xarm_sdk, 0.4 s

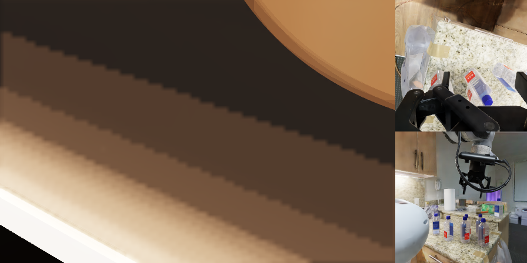R 353 -32 340, 1 23 -97, -28 94 21, 81. Camera -23 871 741, 40 -67 -63, -86 -51 0
arm.set_servo_cartesian([353.3, -32.0, 340.4, 167.7, 4.4, -164.3])
arm.set_gripper_position(778)

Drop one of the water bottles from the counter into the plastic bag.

arm.set_servo_cartesian([411.7, -30.4, 300.9, 172.3, 3.9, -148.9])
arm.set_gripper_position(730)
